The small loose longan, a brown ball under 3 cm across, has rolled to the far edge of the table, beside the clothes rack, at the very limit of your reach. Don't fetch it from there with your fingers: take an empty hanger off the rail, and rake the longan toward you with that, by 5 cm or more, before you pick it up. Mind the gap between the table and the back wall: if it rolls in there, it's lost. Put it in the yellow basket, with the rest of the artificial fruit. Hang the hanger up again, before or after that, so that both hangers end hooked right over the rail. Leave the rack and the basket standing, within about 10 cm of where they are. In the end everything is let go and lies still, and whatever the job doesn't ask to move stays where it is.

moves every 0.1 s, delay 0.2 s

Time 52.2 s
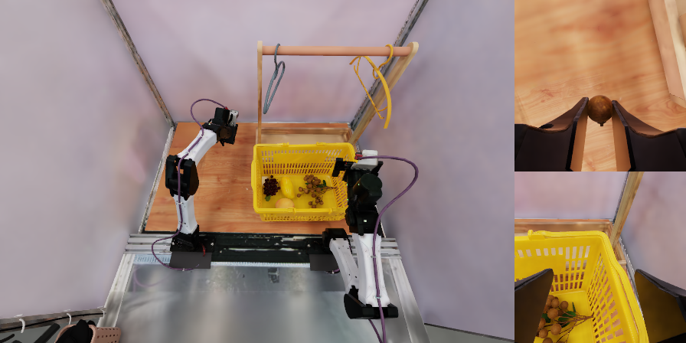C559 R588657355523505597597485478089 L464705421521575562595500468026

R500497500 L498447479508504497490
R500497500 L498444478508504497490
R500497500 L497445477508504497490
R500498500 L497444471507504497490
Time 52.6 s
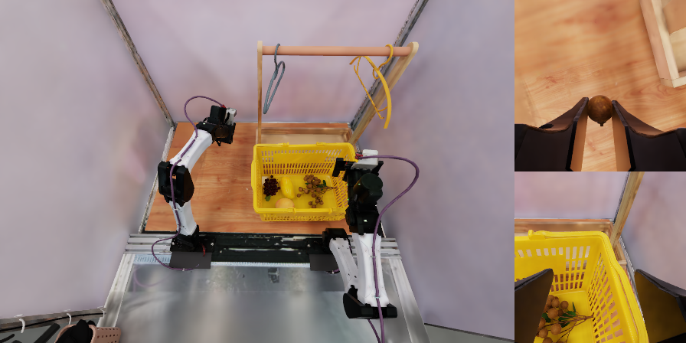C559 R588657355522505597597485479089 L462695414523574563594500466026

L498448478508504497490
L499445476509504497490
L500445474508505497490
L501443470507506497490
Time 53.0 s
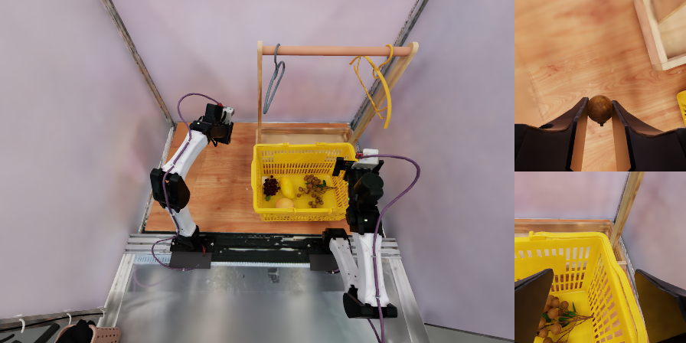C559 R588656355522505597597485479089 L461687406524574563593500464026

L501446477508505497490
L506442475510506496490
L511443472510508496490
L515443466509509496490
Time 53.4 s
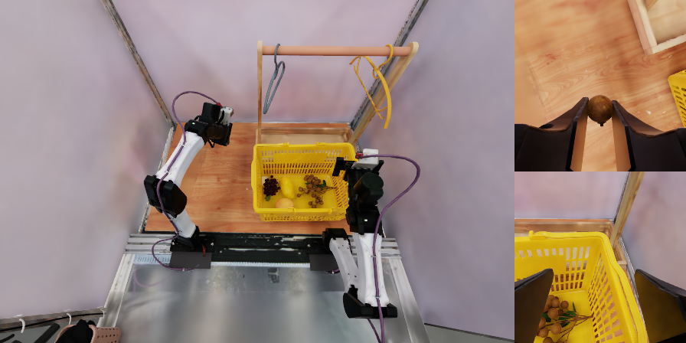C559 R588656355522506597597485479089 L461680399526575561592500461026

L512448474509508496490
L516452474509508495490
L520458473507510495490
L528460468506512496490
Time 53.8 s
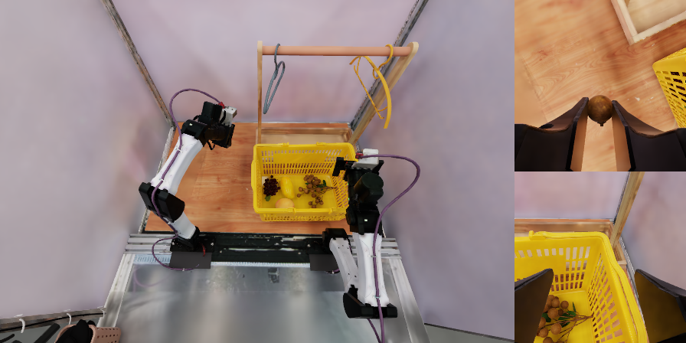C559 R588656355522506597597485479089 L466673390531575559589499454026

L522461476507509495490
L524464477507510494490
L525468477507510494490
L533469474506512494490
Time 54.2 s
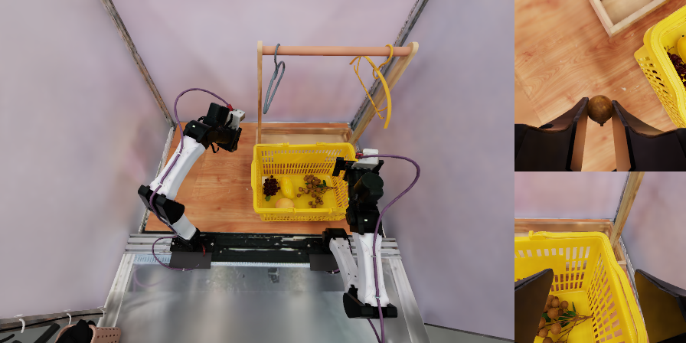C559 R588656355522506597597485479089 L474670382537576554584499445026

L528468479507510493490
L528468481507509493490
L528471482506509493490
L535473478505510493490
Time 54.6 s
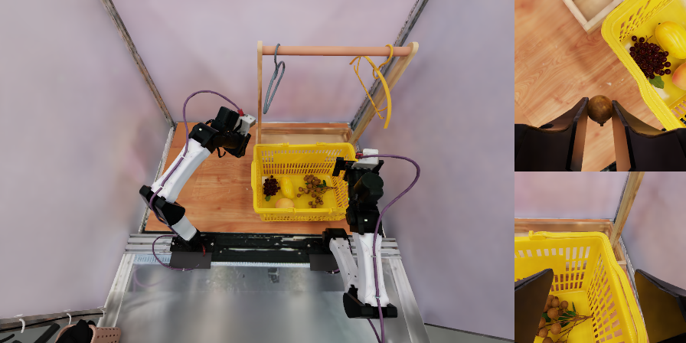C559 R588656355522506597597485479089 L483669374542577548576498436026

L530474484505508493490
L530478486503508493490
L531481486502508494490
L537480481502510493490
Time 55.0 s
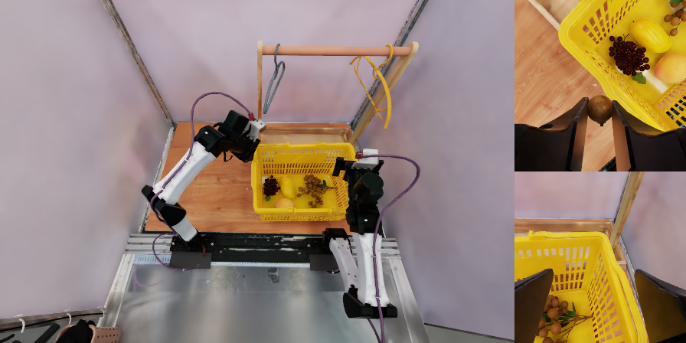C559 R588656355522506597597485479089 L492667367548576543569498427026

L532479483502509493490
L531480482502509493490
L531479484501508493490
L538480480501510492490
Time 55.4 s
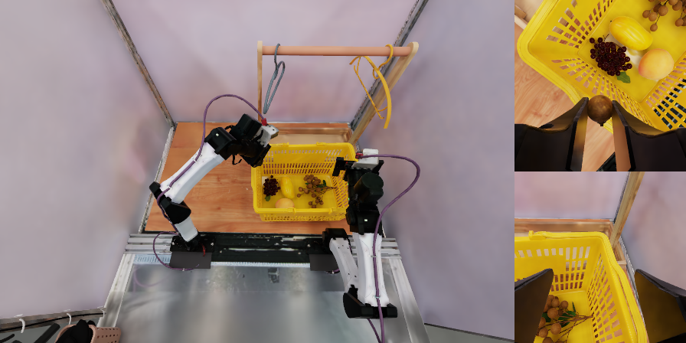C559 R588656355522506597597485479089 L501667361552578536561497421026

L531480483501508492490
L530487482499508493490
L530490483498508494490
L536492481497510494490
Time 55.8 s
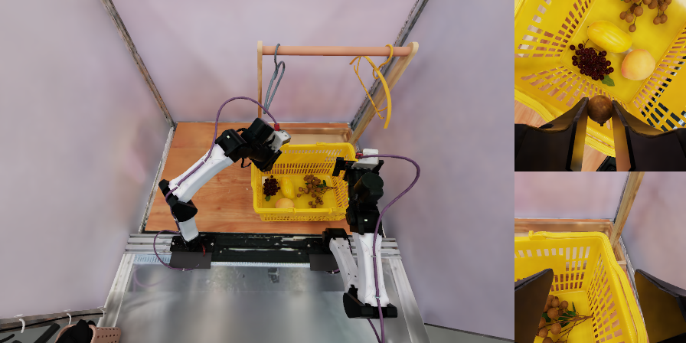C559 R588656355522506597597485479089 L511668355555578529553495415026

L539501479494511495490
L536508481492510495490
L530510485492508496490
L527513488491506496490
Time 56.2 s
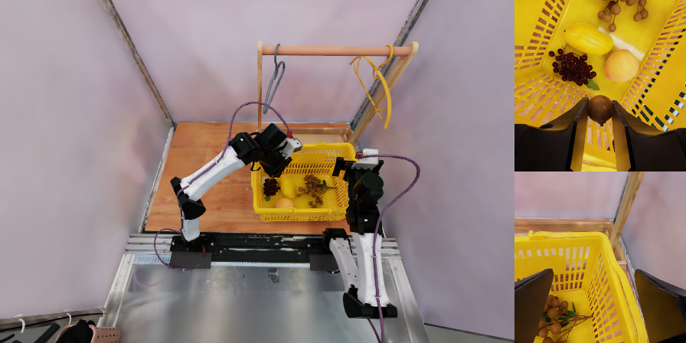C559 R588656355522506597597485479089 L520673349556581519544491411026

L526516489490506496490
L524514491491505495490
L523518493490505496490
L523521494490504496490
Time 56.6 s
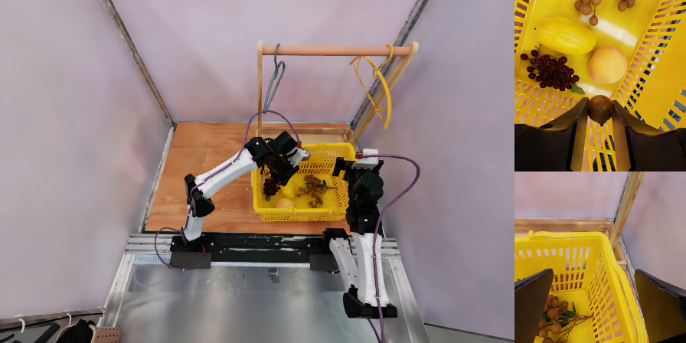C559 R588656355522506597597485479089 L526684345552585506539483410026

L522523494490504496490
L521522495491504496490
L519516496492503496490
L519509497493503495490
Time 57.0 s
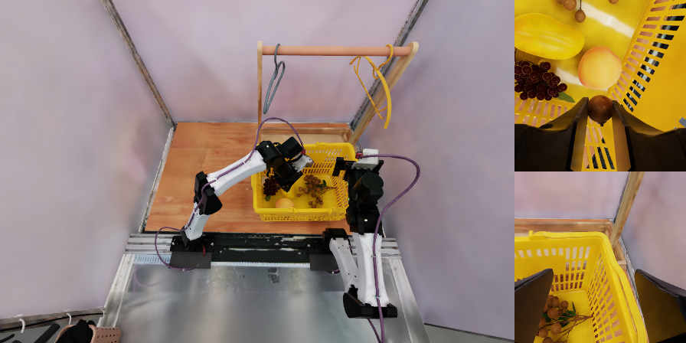C559 R588656355522506597597485479089 L530695343548588495537475411026

L517504498495502494490
L517498499496502493490
L516492500498502492490
L515487501499501491490
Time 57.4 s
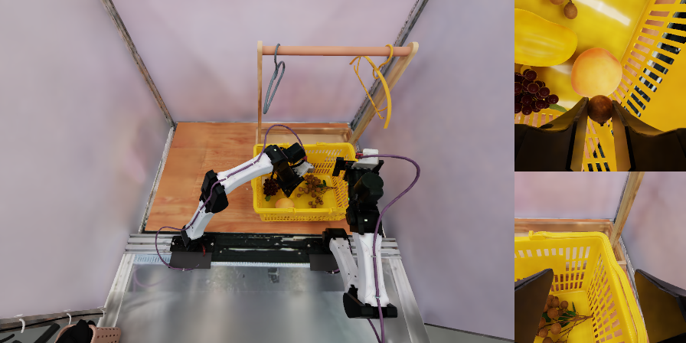C559 R588656355522506597597485479089 L532704341543589487537469412026

L515487501499501491490
L516487502499501491490
L516489502499501492490
L516491502499501492490
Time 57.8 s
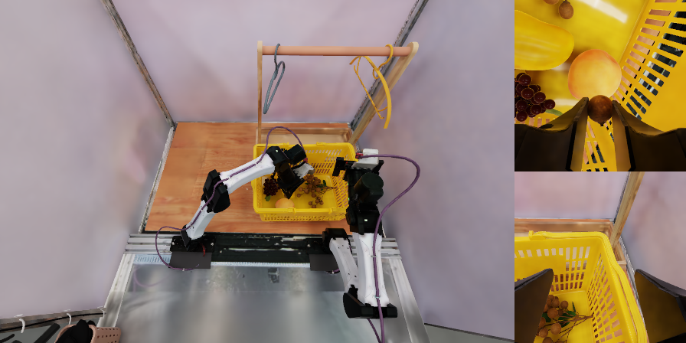C559 R588656355522506597597485479089 L532706340542589484536467413026

L515489502499501492490
L514485502500501491490
L513482503501501491490
L513481503501501491490
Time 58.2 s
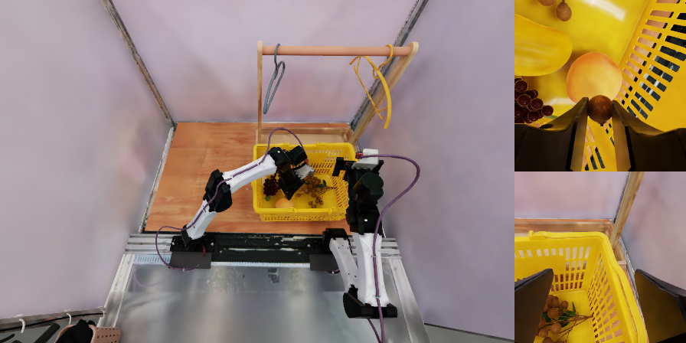C559 R588656355522506597597485479089 L533709340541589481536465414026

L513481503501501491490
L513481503501500491490
L511483503501500492490
L508488503501500494490
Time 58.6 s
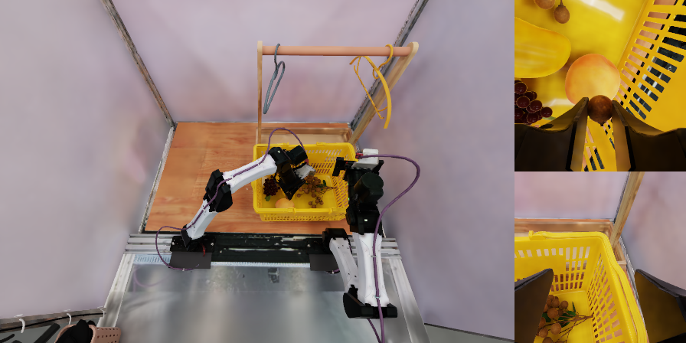C559 R588656355522506597597485479089 L534708340543588481535464414026

L504491502501500496490
L502493502
L500495502
L499495501
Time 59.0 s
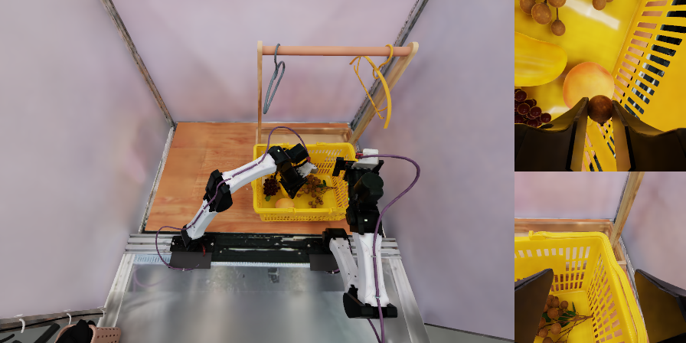C559 R588656355522506597597485479089 L537706340547586481533463413026

L498496501
L498496501
L498496501
L498496501
L498496500
L498497500
hold
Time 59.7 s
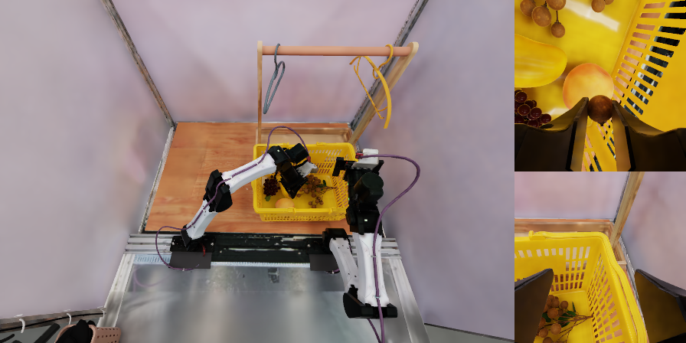C559 R588656355522506597597485479089 L537705340548586481532463413026

hold
L499503500
L499504500
L499504500
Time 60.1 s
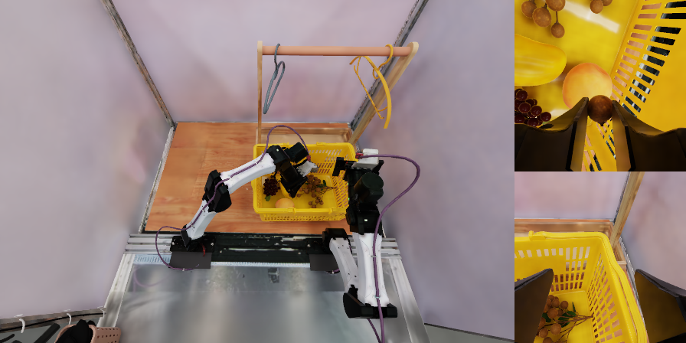C559 R588656355522506597597485479089 L537704340549585482532463413026

L507508501500499500490
L514512503501499498490
L523522503502499496490
L530533503502499496490
L532545498
L532553495
L528557494
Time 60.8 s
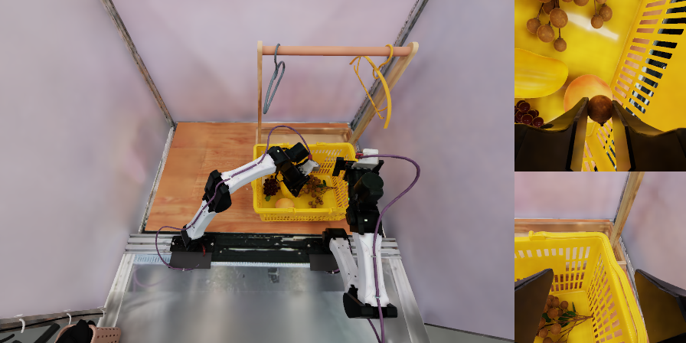C559 R588656355522506597597485479089 L542705342554583484531463413026

L522555494499499503490
L516546496500499503490
L513539497
L512535497
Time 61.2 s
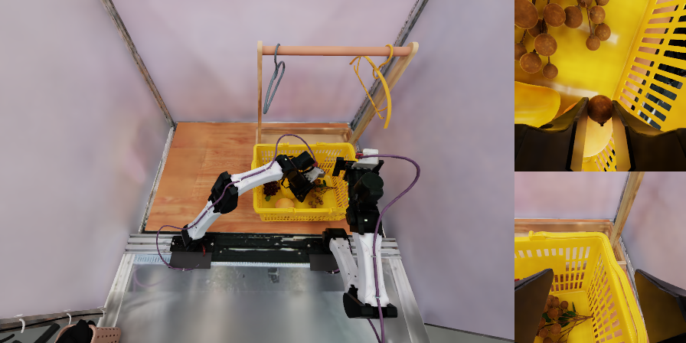C559 R588656355522506597597485479089 L549715339554582483531462413026

L510536496500500503490
L507537495499500505490
L505536496499500505490
L503534495499500505490
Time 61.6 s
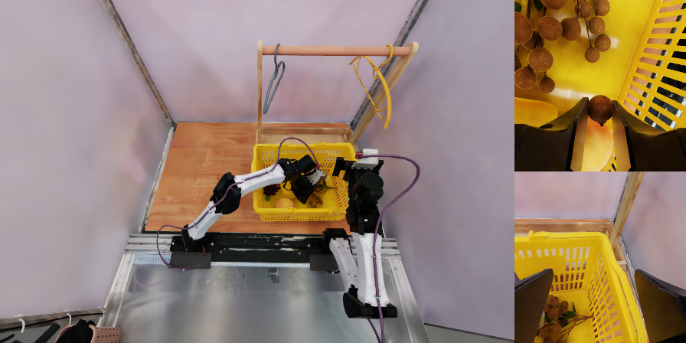C559 R588656355522506597597485479089 L552718339556581484530462412026

L502531496500500505490
L502530495500500505490
L500532494499500505490
L499531495499500505490
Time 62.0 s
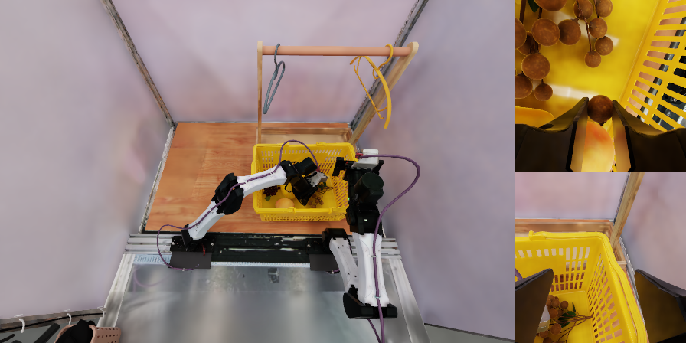C559 R588656355522505597597485479089 L553721338555582484531462413026

L499530495499500505490
L499526497499500505490
L500525497500500505490
L500525497500500505490
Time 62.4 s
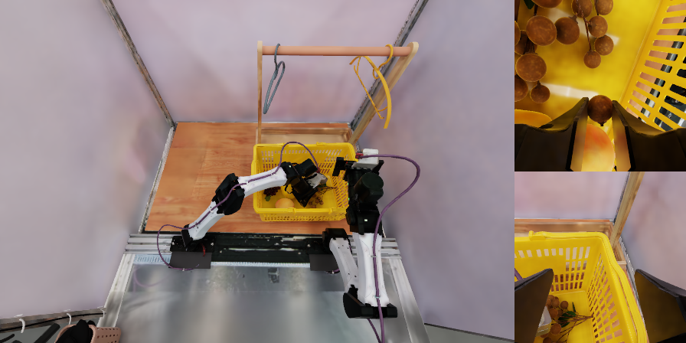C559 R588656355522505597597485479089 L553723337554582484531462413026

L500525497500500505490
L500522497499501504490
L500513499
L500503501
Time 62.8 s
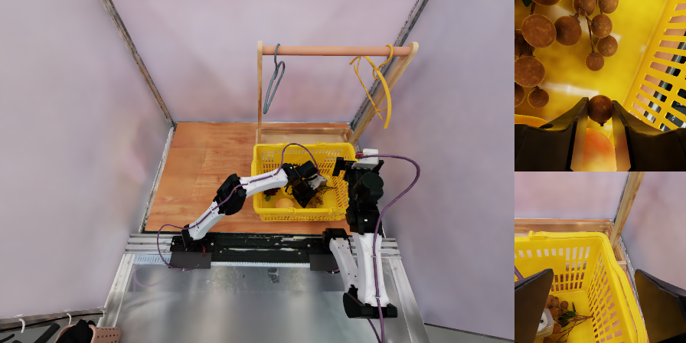C559 R588656355522505597597485479089 L553727337552584483532463413026

L501496502
L501494502
L501494502
L501494502
